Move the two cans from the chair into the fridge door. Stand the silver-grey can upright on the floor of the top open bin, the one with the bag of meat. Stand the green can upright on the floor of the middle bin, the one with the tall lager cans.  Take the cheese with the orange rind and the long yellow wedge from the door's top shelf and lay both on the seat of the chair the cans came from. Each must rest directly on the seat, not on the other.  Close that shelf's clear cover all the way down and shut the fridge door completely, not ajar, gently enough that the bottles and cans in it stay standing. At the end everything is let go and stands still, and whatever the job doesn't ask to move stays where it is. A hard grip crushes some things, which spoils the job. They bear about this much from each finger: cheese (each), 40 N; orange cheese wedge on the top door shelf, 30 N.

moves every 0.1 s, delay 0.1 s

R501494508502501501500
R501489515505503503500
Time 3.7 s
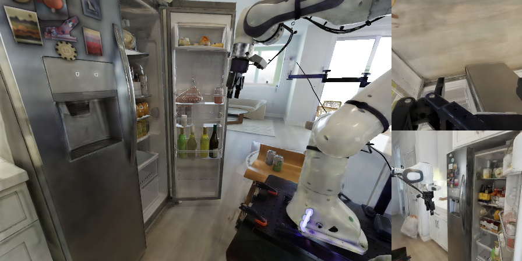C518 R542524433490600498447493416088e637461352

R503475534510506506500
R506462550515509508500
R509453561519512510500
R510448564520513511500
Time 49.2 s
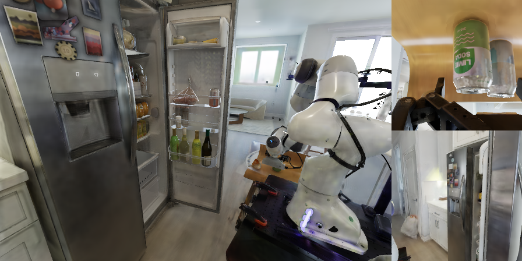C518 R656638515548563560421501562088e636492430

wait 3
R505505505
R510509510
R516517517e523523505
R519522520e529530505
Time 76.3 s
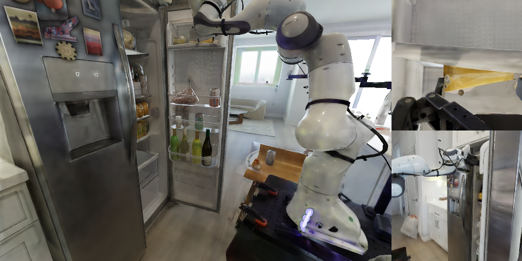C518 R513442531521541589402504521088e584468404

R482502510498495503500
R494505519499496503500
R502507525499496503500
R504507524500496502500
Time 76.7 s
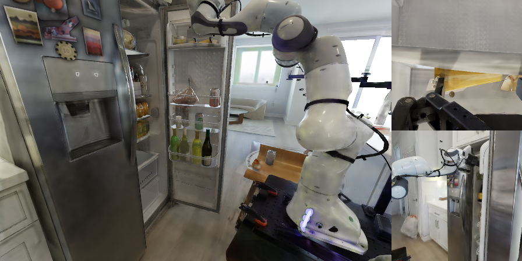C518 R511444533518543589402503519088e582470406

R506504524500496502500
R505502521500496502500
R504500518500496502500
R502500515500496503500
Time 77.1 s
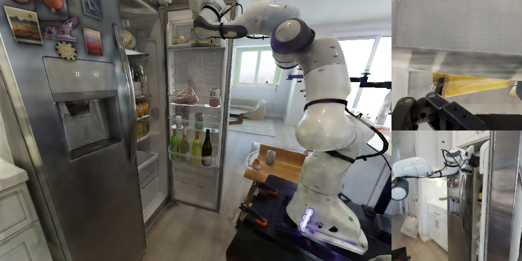C518 R513445539518542589402504518088e583471408

R501500514499496503500
R500500512499496503500
R500500513499496503500
R500501513499495503500
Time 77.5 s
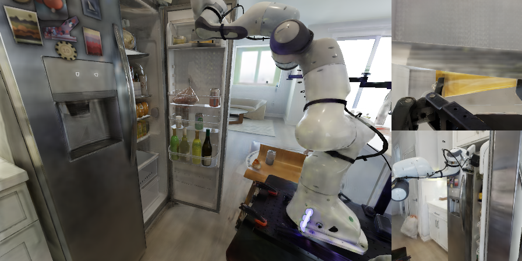C518 R515444541518542589402504518088e583472409

R500501512499495503500
R499502510499496503500
R497502507499496503500
R495502505499496503500
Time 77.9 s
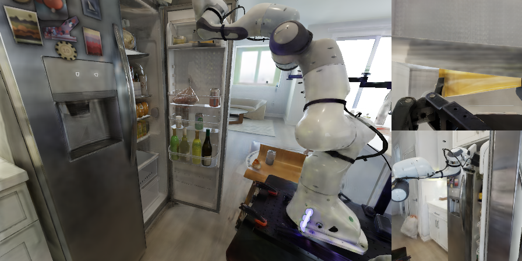C518 R516444543517542589402504517088e583472410

R495501505499496503500
R495502505499496503500
R497501504499497502500
R498501503
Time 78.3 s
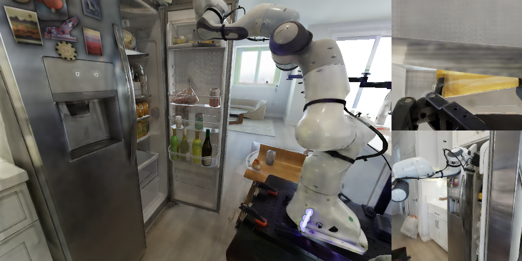C518 R515444544514543589401502515088e583472410

R499501502
hold
hold
hold
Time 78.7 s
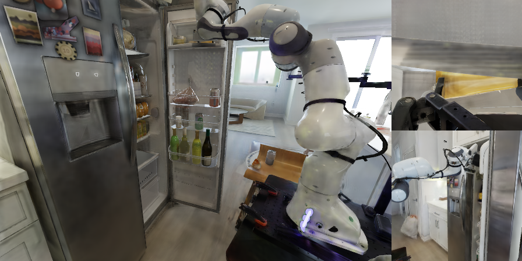C518 R515445544513543589401501513088e584472411

hold
R499500496
R499500493
R499500490501501500500
R499500486
R502501483502502500500
R506501481502503500500
R510501480502505500493
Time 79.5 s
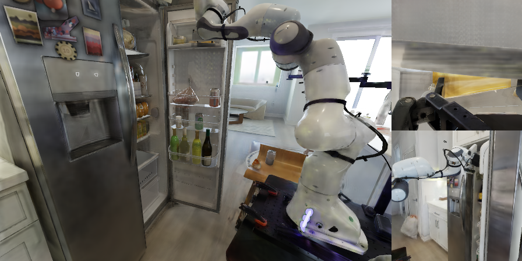C518 R513445543512543590401501513088e584471410

R513501479502506499493
R513501479502506499487
R515502478502506499493
R516502478502507499486
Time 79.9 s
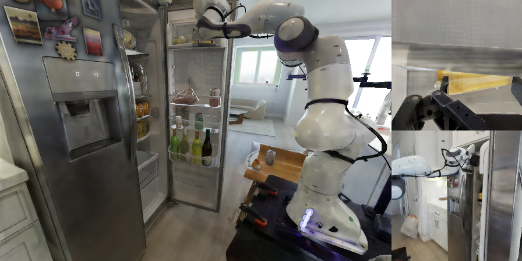C518 R515444539514542590401501515072e586469406

R517502478502507499492
R517502479502508499485
R518503480502508499492
R518504482501507499494
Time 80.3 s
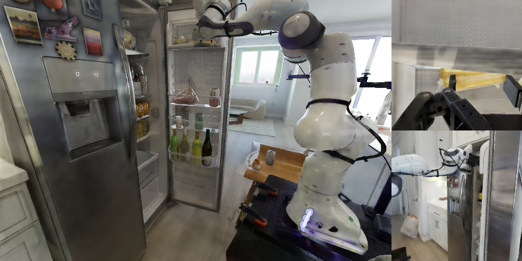C518 R516443536516540590401501517056e588466403

R519504483501508499494
R520503483501508499494
R518503484501508499495
R517503484501508499493
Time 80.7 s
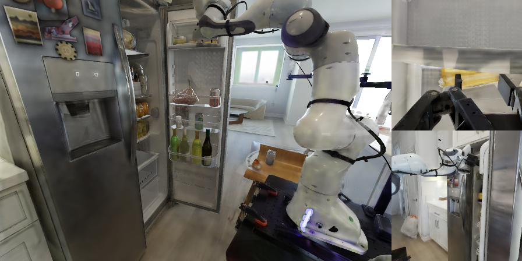C518 R518443534518540590402501519050e589465401

R517503484502508499493
R516503486502507499493
R515503488502507499500
R515502489501506498500
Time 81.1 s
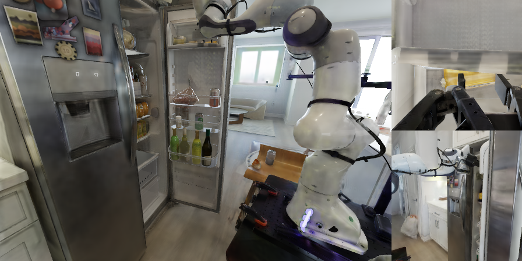C518 R518443533519540590402500521043e589464400

R514502490501506498500
R514502491501506498500
R512501492501505499500
R508501494502503499500
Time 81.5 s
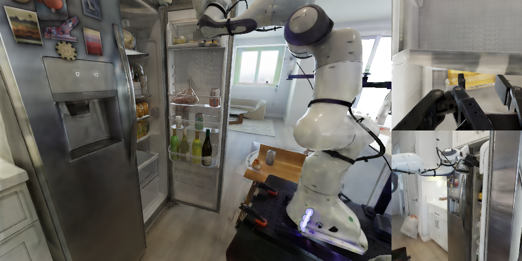C518 R521444531523540589403501524043e590464398

R504500497
hold
R498499501
R497498502
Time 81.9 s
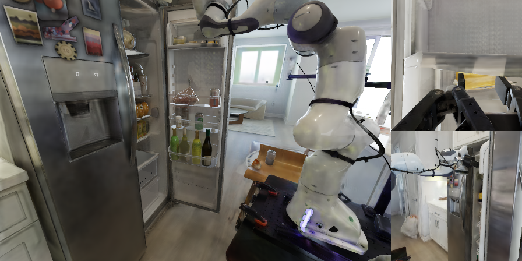C518 R522444530525539589404501526043e591463396

R497498503
R497498503
R497499503
R497499502
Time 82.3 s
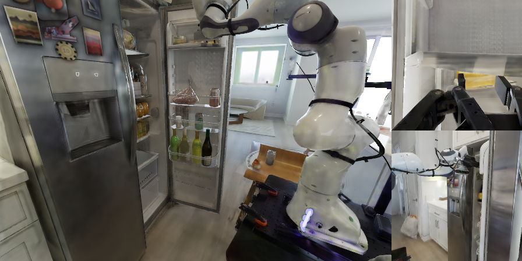C518 R523444530525538589404502527043e591462396

R497499502
R497499502
R497500502
R498500502
R499500502
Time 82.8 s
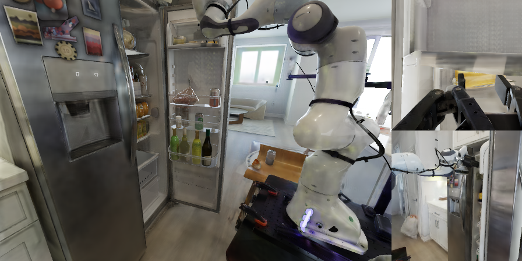C518 R522444530524538589403501526043e591462396

R499500502
R499501502
R499501502
hold
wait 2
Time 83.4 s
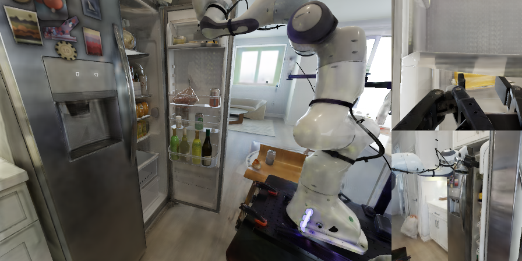C518 R522444530524538589403501526043e591463397

hold
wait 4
R496499497500501500500
R494498495500502500500
R488499499500507499535
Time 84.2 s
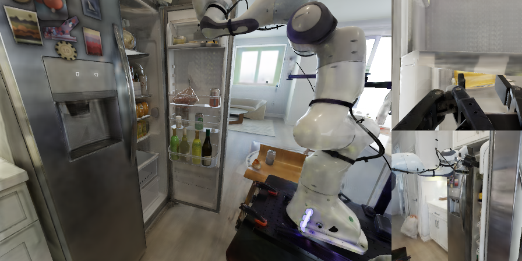C518 R521443530524537590403501525043e589464398

R485501505500511499535
R489503515500511500532
R496506525500509501522
R507506531500507501513
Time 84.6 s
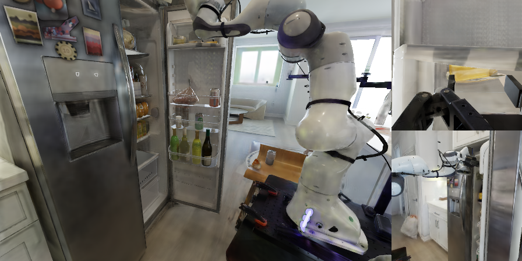C518 R517442532532534589406502533074e583468404

R513503530500506501500
R512501522499505500500
R509500515499503499500
R506500510
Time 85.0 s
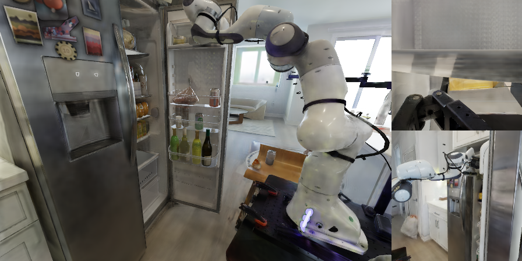C518 R521444542535533588407500537077e579474410

R506500507
R506499506
R504499505
R504499505
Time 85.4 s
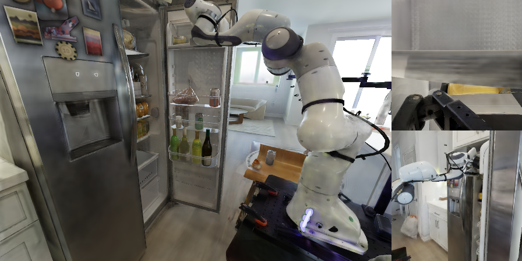C518 R523444545536533587408500538077e577477413

R503500505
R503500506500500498500
R502499504
R500498502
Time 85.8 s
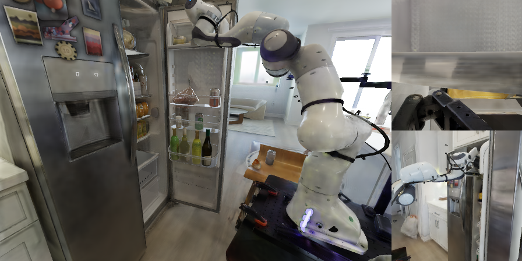C518 R524445547536533587408500539077e576478414

R500497500
R499496499
R499496499
R499497499
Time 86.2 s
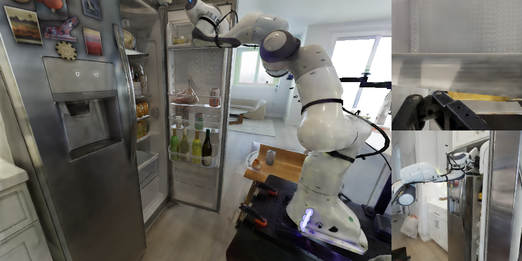C518 R524445547536533587408500539077e576478414

R499498499
hold
hold
hold
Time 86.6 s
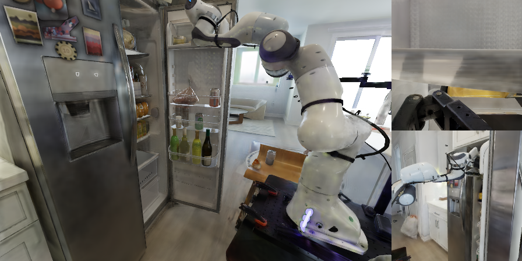C518 R524444547537533587408501538077e576478414

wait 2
R499500500
R498500500
R496500499500500500494
R495501498500500500494
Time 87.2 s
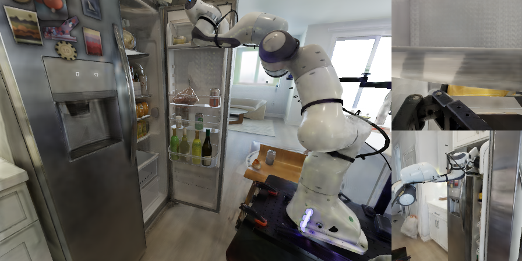C518 R523444547536533587408501538076e575478414

R496500496500501500490
R498500495500501500494
R500499494500501500490
R501500493500501500494
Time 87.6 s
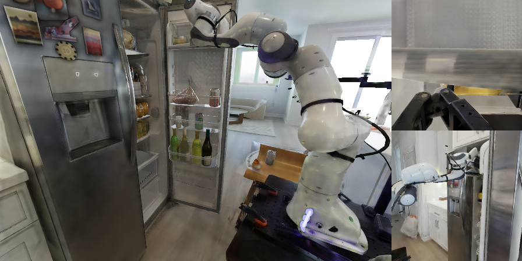C518 R521444546536533588407501537064e575479414

R501500493500501500489
R501500492500502500493
R501500492500502500487
R503501493500502500492
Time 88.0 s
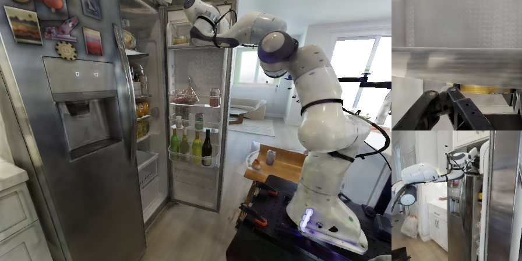C518 R520444546535532588407501537051e574479413

R504501493500502500460
R505501493500502500460
R505501494500502500460
R506503496499502500461
